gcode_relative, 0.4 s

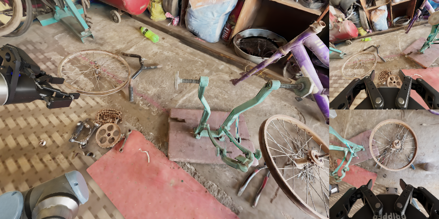R 358 -454 390, 0 18 -98, -5 -98 -18, 88. L 369 404 388, 71 -12 -69, -36 -91 -21, 78. Camera 152 4 751, 54 19 -82, 33 -94 -1

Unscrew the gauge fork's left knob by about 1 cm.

T1 G91 G1 X-2.2 Y10.2 Z-1.1 A2.2 B5.3 C-0.8 S87.6
T2 G91 G1 X-1.2 Y-21.5 Z-7.2 A1.4 B-3.4 C-4.3 S77.6
